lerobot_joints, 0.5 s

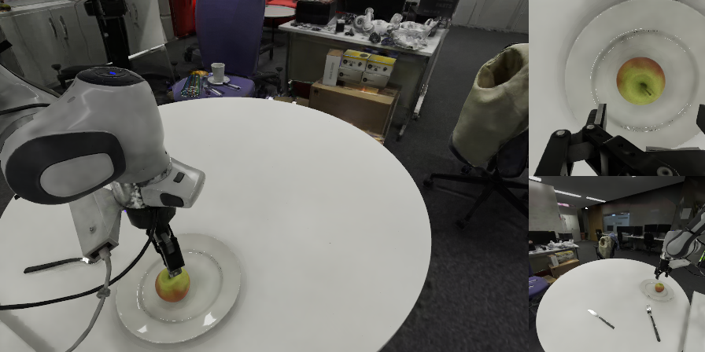R joints -16 -3 -4 -157 0 155 6, 372 -134 136, 0 0 -100, 44 90 0, 88. Camera 156 -454 610, 68 37 -63, 49 -87 2
{"j1.pos": -15.9, "j2.pos": -3.4, "j3.pos": -4.0, "j4.pos": -157.3, "j5.pos": -0.4, "j6.pos": 155.2, "j7.pos": 6.4, "grip.pos": 100}

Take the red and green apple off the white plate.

{"j1.pos": -16.4, "j2.pos": 12.3, "j3.pos": -2.5, "j4.pos": -155.9, "j5.pos": 3.2, "j6.pos": 169.3, "j7.pos": 3.8, "grip.pos": 100}
